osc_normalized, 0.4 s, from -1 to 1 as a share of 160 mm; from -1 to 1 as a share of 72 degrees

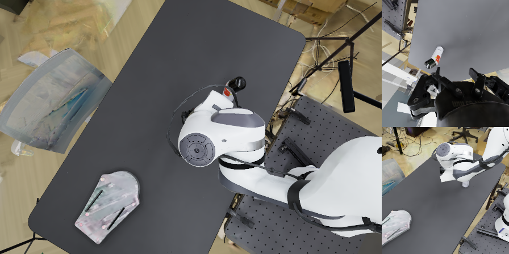R 454 -10 242, 16 -48 -86, 76 62 -21, 87. Camera 382 203 973, 11 -17 -98, -84 -55 0

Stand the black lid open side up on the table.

[0.002, -0.132, -0.098, -0.141, -0.041, -0.179, -1.00]
